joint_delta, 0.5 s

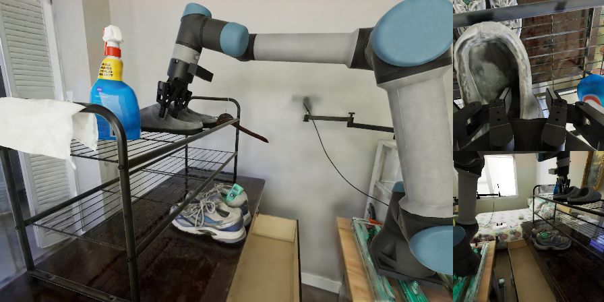R joints -184 -70 68 -101 -81 182, 700 127 370, 24 14 -96, 6 99 16, 47. Camera 308 691 447, 33 -91 -26, -94 -35 5

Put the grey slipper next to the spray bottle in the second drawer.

R498501498502501498496
